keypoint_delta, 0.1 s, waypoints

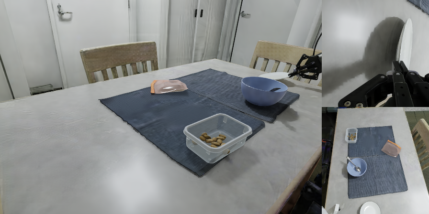R 621 269 892, -64 65 40, -53 -76 39, 4. Camera 314, 2 46 89, 100 -5 0

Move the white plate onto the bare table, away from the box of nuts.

R503517510501495509506502506
